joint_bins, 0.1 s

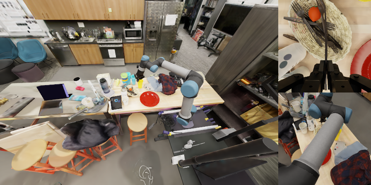R joints -142 -76 76 -100 -77 43, 538 -389 259, 28 0 -96, -96 8 -28, 3. Camera 662 436 980, -11 -65 -75, -99 16 0

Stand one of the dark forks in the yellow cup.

119 131 127 134 148 143 0
